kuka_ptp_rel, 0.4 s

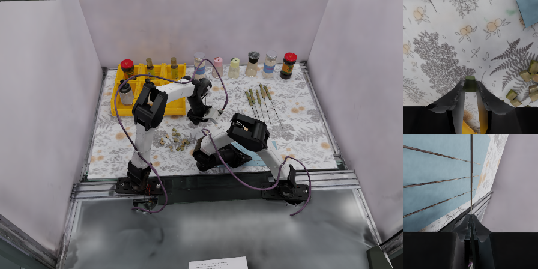R joints 76 125 71 -88 44 60, 137 -152 47, 54 -72 -43, 28 -33 90, 1. L joints -35 112 86 -58 15 81, 313 77 60, -6 -27 -96, -90 43 -6, 14. Camera -593 17 1155, 61 3 -79, 4 -100 0

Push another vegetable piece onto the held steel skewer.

R: GRIP(0.0)
L: PTP_REL {A1 -5.41, A2 11.63, A3 19.29, A4 -8.91, A5 -0.49, A6 6.24}
L: GRIP(11.2)
